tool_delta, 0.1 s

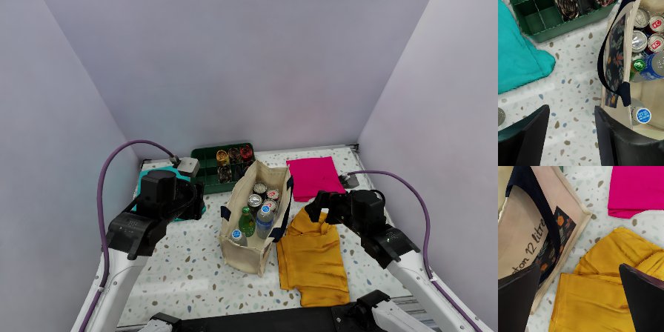R 217 669 362, -36 48 80, 92 32 22, 85. L -174 577 331, 19 62 76, 97 -1 -24, 49. Camera 901, -2 78 62, 100 2 0

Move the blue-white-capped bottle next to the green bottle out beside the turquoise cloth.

R500500500 L491536507498490503501
